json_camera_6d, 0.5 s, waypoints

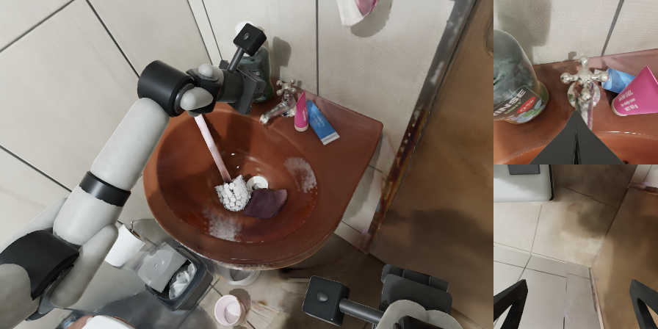R 188 216 394, 23 49 84, 37 -84 39, 89. L 34 -153 638, 67 -12 73, 65 57 -50, 0. Camera 559, -20 -51 -83
{"right": {"position": [0.188, 0.216, 0.394], "rotation": [-0.900, -0.218, 0.377, 0.369, -0.841, 0.394], "gripper": 0.089}, "left": {"position": [0.034, -0.153, 0.638], "rotation": [0.360, -0.811, -0.462, 0.647, 0.573, -0.503], "gripper": 0.000}}

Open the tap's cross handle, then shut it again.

{"right": {"position": [0.188, 0.216, 0.394], "rotation": [-0.900, -0.218, 0.377, 0.369, -0.841, 0.394], "gripper": 0.089}, "left": {"position": [0.032, -0.153, 0.640], "rotation": [0.360, -0.815, -0.454, 0.648, 0.569, -0.506], "gripper": 0.000}}
